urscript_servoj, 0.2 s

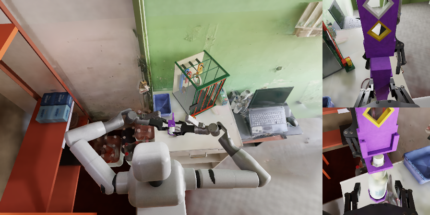R joints -19 81 11 -123 61 17 42, 351 -132 179, 30 86 -41, 95 -32 2, 67. L joints -112 40 118 -106 -89 4 -33, 361 -79 200, -6 -91 -42, -100 7 -1, 30. Camera -133 -25 1241, 52 -1 -85, -5 -100 -1
servoj([-0.3232, 1.4116, 0.1951, -2.1490, 1.0716, 0.2924, 0.7254]) # right
rq_move(20) # right
servoj([-1.9517, 0.7056, 2.0656, -1.8578, -1.5503, 0.0637, -0.5764]) # left
rq_move(150) # left

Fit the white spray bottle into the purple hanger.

servoj([-0.3499, 1.3859, 0.2379, -2.1498, 1.0567, 0.3143, 0.7459]) # right
rq_move(19) # right
rq_move(255) # left
